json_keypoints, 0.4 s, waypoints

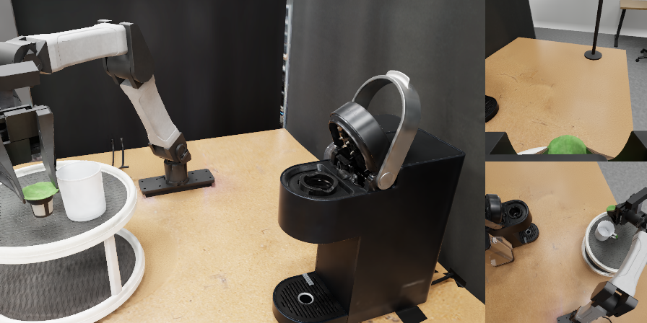R 395 -288 266, 88 29 -37, 31 -95 -2, 43. Camera 1026 -206 603, -83 32 -45, 35 93 1
{"arm": {"points": [289.7, -323.3, 310.5, 385.7, -258.0, 266.7, 405.2, -318.0, 265.6]}}

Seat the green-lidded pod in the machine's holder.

{"arm": {"points": [314.4, -266.5, 339.5, 405.4, -195.2, 296.3, 428.1, -247.9, 295.1]}}
